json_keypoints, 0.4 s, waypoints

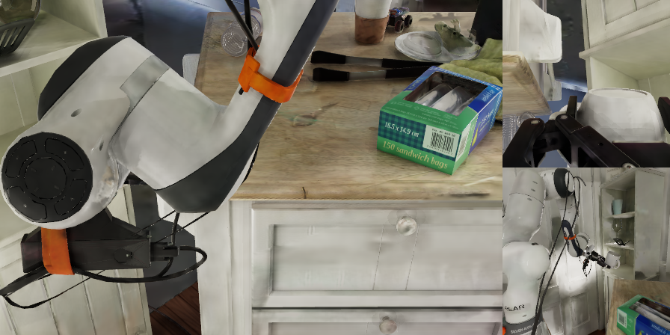R 595 189 52, 65 -52 -55, 66 75 7, 79. Camera 20 538 485, 54 -63 -55, -76 -65 0
{"arm": {"points": [516.9, 251.5, 117.6, 562.6, 151.8, 48.2, 627.8, 225.7, 55.4]}}

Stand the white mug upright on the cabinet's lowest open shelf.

{"arm": {"points": [629.2, 262.5, 4.0, 713.8, 176.5, -22.6, 744.4, 227.2, -23.4]}}
